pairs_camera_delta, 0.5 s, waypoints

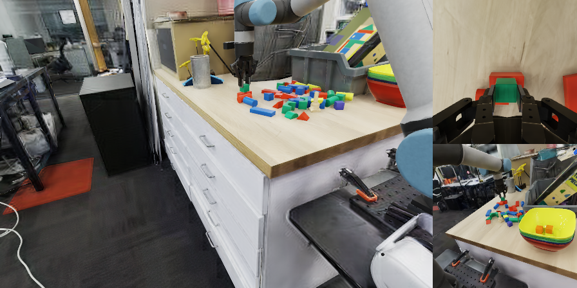R 118 -261 952, 6 88 48, 82 -32 48, 28. Camera 303, -6 -88 -47

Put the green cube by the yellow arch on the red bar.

position x=+0 y=+0 z=+0 rotation rx=-0.3 ry=+0.2 rz=-0.4 grip=+18
